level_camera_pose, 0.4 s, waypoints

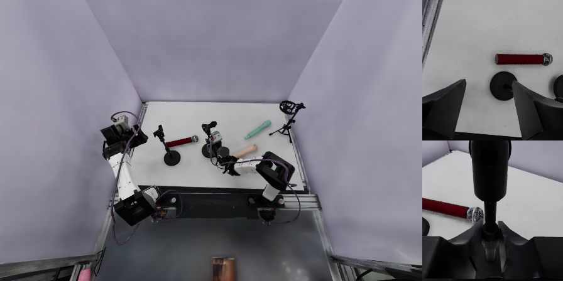R -26 805 490, -46 3 89, 89 -2 47, 24. L -396 736 453, 1 60 80, 94 -28 19, 66. Camera 978, -1 86 51, 100 1 0
R493701373454503589589498547024 L401684363501560580594472519066

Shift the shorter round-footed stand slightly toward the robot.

R500711365456502590590498544000 L401684363501560580594472519067
